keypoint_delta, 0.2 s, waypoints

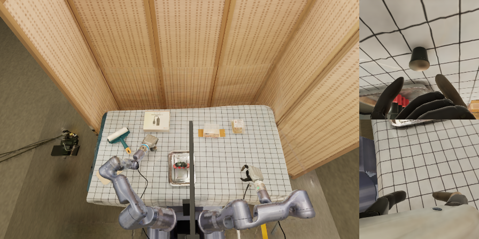R 371 1294 349, -63 77 15, 23 0 97, 43, tips -3 93 121, -16 128 142, -25 79 102, -36 78 79, -53 79 71. L -206 1361 570, 51 84 -17, 32 0 95, 42, tips 36 90 118, 61 124 135, 54 76 86, 61 79 67, 72 81 52. Camera 1416, -2 86 51, 100 2 0

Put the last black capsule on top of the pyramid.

R500500500499500495501500505t500500500i500500500m500500500 L500508500502499508498500494t500500500i500499500
